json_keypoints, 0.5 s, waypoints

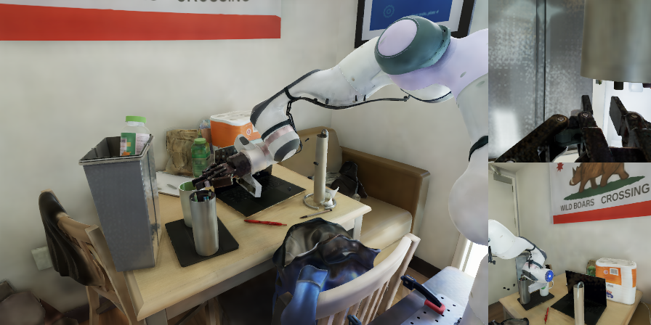R 659 240 235, 6 98 -21, -100 6 -1, 25. Camera -58 507 586, 80 -48 -36, -52 -85 -3
{"arm": {"points": [652.4, 122.7, 260.2, 681.4, 238.6, 235.1, 636.8, 241.1, 234.9]}}

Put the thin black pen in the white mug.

{"arm": {"points": [644.7, 72.4, 309.0, 679.4, 169.2, 240.6, 621.4, 173.5, 242.0]}}
